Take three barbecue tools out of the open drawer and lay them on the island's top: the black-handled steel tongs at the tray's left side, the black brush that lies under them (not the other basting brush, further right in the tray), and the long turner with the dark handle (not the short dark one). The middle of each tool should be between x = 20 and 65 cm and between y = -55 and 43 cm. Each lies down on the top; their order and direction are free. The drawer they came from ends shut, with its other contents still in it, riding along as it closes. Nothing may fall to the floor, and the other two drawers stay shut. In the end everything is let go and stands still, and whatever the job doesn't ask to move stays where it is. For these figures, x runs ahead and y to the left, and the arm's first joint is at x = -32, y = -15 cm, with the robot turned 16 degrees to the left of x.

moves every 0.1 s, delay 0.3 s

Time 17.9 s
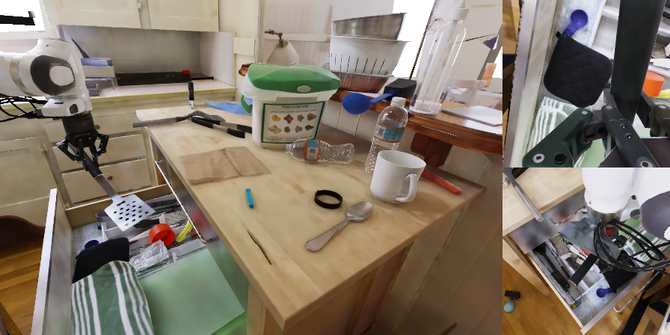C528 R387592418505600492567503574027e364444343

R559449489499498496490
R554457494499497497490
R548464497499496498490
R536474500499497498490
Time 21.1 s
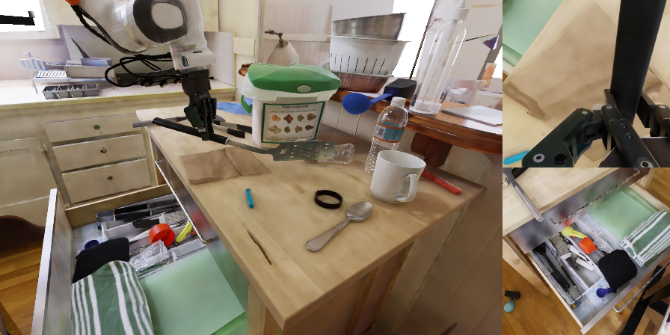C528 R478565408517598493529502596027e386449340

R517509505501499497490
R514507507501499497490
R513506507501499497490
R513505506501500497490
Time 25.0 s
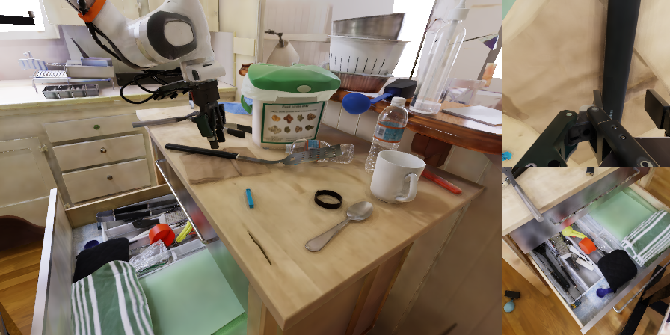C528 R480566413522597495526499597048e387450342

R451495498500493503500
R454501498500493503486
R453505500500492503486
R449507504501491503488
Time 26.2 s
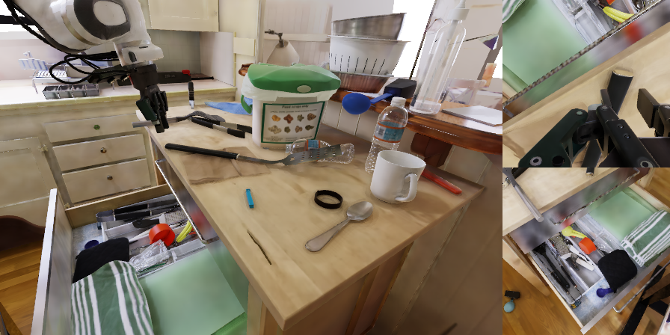C528 R440563419521598498505501600034e366442336

R465521506501495501500
R467525506501495501500
R469529506501495500500
R469535507501494500500
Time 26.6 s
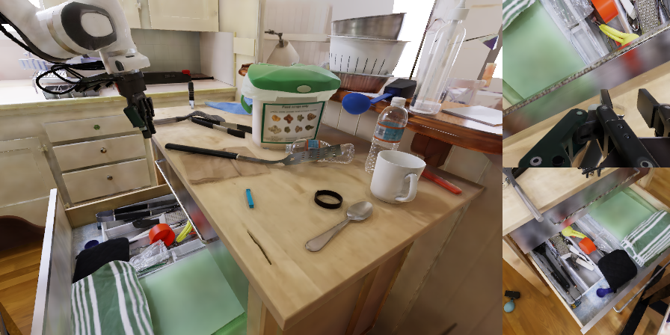C528 R429569421520598500498501600034e364442337

R474531507501495501500
R476536507501495502500
R477539508501495501500
R476544509500495501500
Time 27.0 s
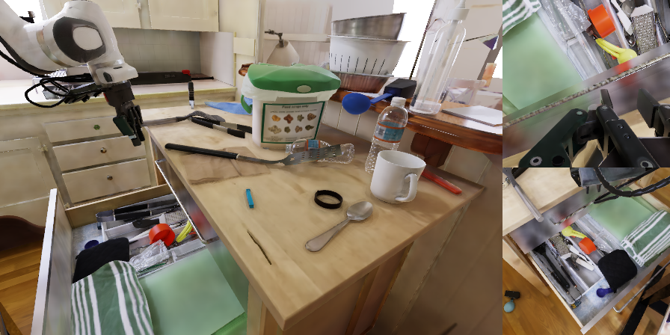C528 R420576422521598501492501600034e365442338

R479538508500496502500
R480540509501496502500
R482542509501496502500
R481547509501495502500
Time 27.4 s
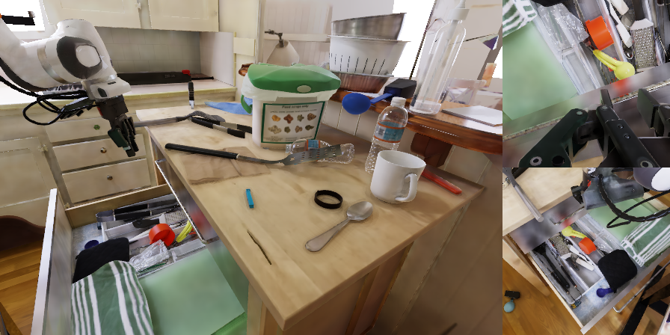C528 R414586423521598502487501599034e369444343

R484541508501496502500
R485543510501497502500
R486544513501496502500
R486548515501496501500
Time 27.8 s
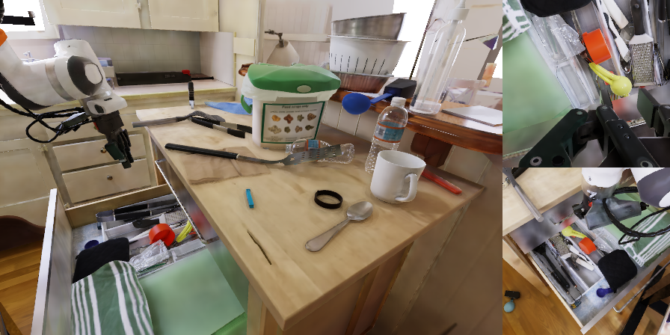C528 R408597424521598503481501598034e376448349

R488542514500497502500
R488544516500497502500
R488546518501496502500e511532542
R487550520501495501500e509536546
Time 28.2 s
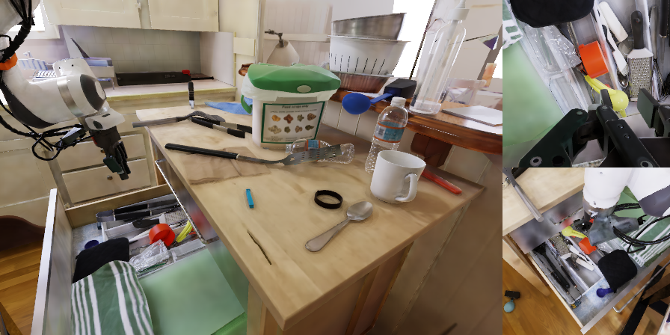C528 R404608425521598504477501597034e381453357

R489543517500496501500
R488544521500495502500
R488544525501494502500
R487547528501493502500
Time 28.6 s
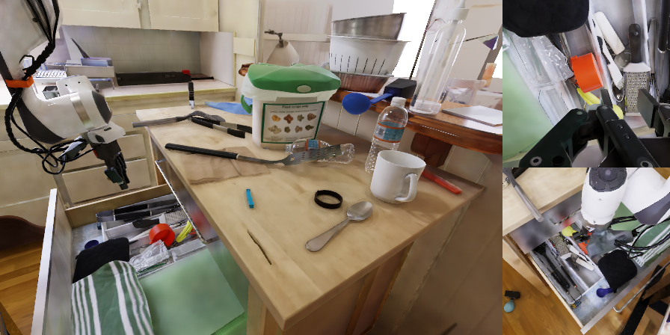C528 R400619428520598504473501596034e383460366

R489541524501495502500
R488540529500495503500
R488538534500494503500
R486537540500492503500
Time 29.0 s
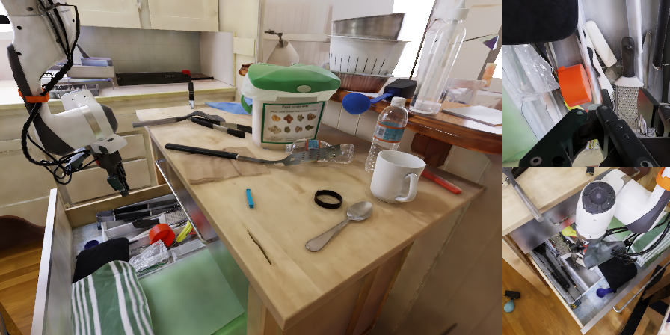C528 R397629433519598505467501594034e385469375

R488532534500493503500
R489534535499493503500
R491535534498494503500
R492534533498494503500
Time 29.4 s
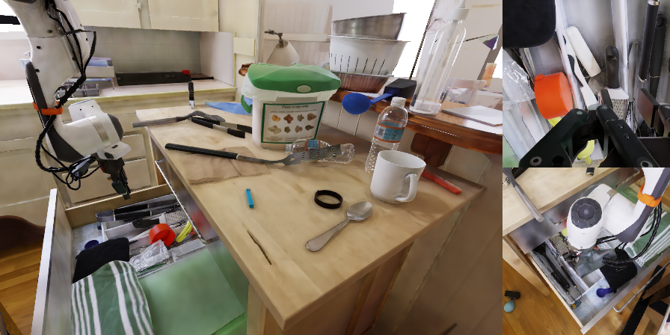C528 R393637442517598507462500592034e386477381

R492533531498495503500
R494528523498496503500
R497526517498497502500
R499524512498498502500e503525510
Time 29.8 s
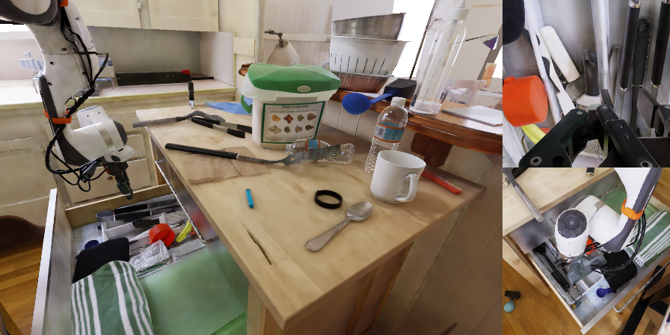C528 R391644450515599508456500590034e387485385

R500523508
R499521507
R499520506
R499519506
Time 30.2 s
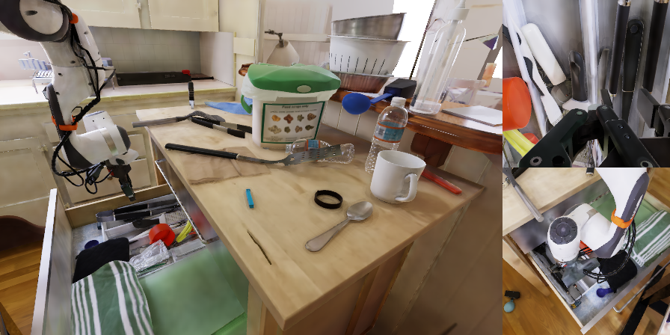C528 R391649454514599507454500589034e388491388

R499518506
R499518506
R499515504
R499512503
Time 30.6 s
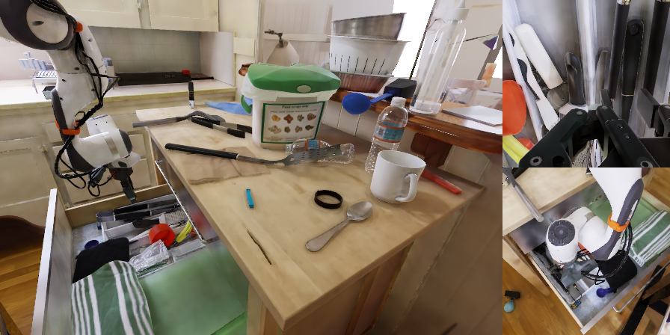C528 R391652455513599507454500589034e389495389

R499510502
R499508502
R499508501
R499507501
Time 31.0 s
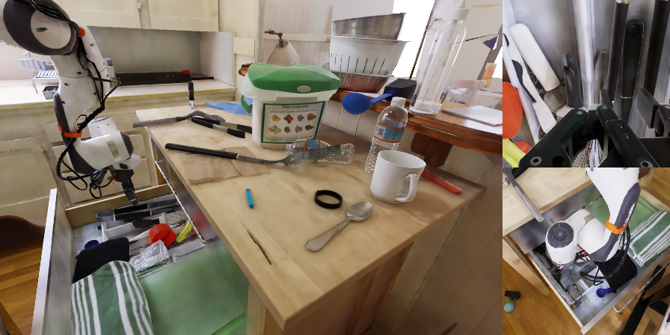C528 R391654456513599507454500589034e389497390

R499506501
R500503500
hold
hold
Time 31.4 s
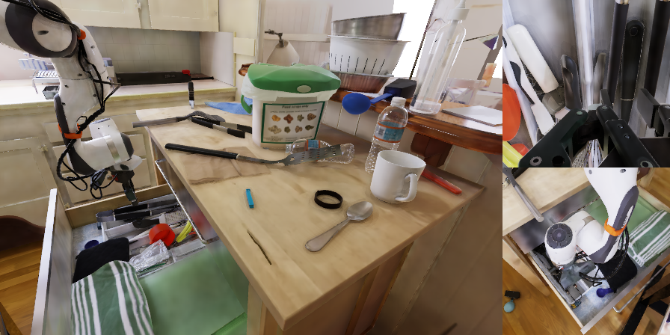C528 R390656456513599506454500589034e389498390

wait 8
R502509500
R504520500500502500500
R505529501
R504536503
R502531505
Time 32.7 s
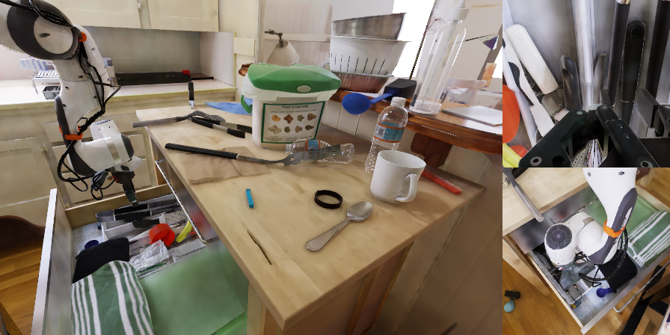C528 R391657456513599506454501589034e389499391

R500529507
R500525508
R500523508503501501500
R500519507503501501500
